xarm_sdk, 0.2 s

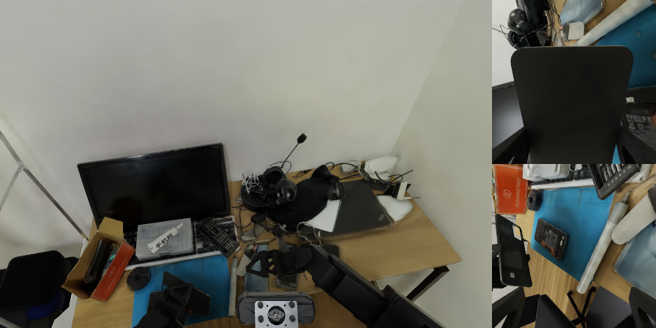R 339 -1 131, 9 79 -61, 31 -60 -74, 87. L 268 199 114, 76 -44 -48, -44 19 -88, 70. Camera -24 31 946, 69 0 -72, -1 -100 -1
right.set_servo_cartesian([338.6, -0.9, 131.2, -129.7, -17.1, 7.5])
right.set_gripper_position(739)
left.set_servo_cartesian([268.3, 198.7, 114.1, -118.5, -2.8, -118.9])
left.set_gripper_position(593)

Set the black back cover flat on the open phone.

right.set_servo_cartesian([334.5, -14.3, 126.4, -136.7, -18.0, 4.0])
right.set_gripper_position(749)
left.set_servo_cartesian([275.3, 204.8, 118.9, -125.0, -4.1, -115.1])
left.set_gripper_position(489)
